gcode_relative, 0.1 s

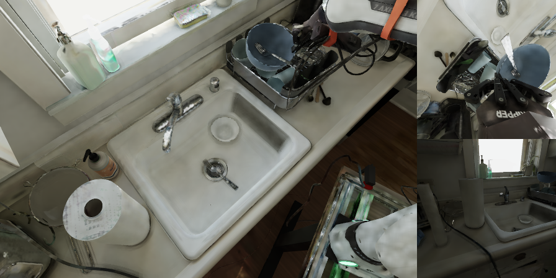R 486 -371 277, 36 -6 -93, 83 47 29, 3. Camera 398 306 806, 25 -39 -88, -85 -53 -1

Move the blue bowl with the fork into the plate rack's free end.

G91 G1 X-1.6 Y-8.4 Z0.6 A-0.2 B-0.3 C-0.1 S0.0
